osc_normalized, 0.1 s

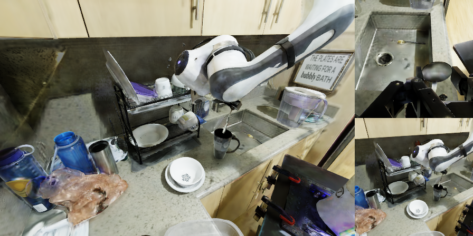R 452 -39 462, -24 -77 -59, -95 31 -2, 41. Camera 277 528 725, 57 -64 -51, -75 -66 -1

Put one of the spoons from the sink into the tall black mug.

[-0.001, 0.001, -0.091, -0.001, 0.002, -0.005, 0.96]
